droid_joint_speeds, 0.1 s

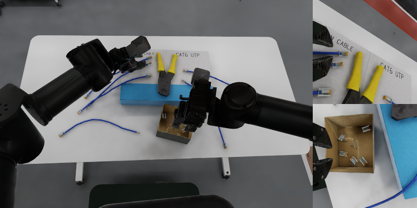R joints -75 -49 94 -114 -159 6 -78, 364 -125 107, 0 1 -100, -28 -96 -1, 20. L joints -67 19 -79 -59 32 29 -17, 677 19 79, 54 -44 -72, -82 -45 -34, 20. Camera 131 20 862, 40 -7 -92, -2 -100 6

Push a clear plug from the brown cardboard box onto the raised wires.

[0.00, 0.00, 0.00, 0.00, 0.00, 0.00, 0.00, 0.78, -0.13, 0.47, 0.05, -0.98, 0.23, 0.59, 0.11, 0.78]
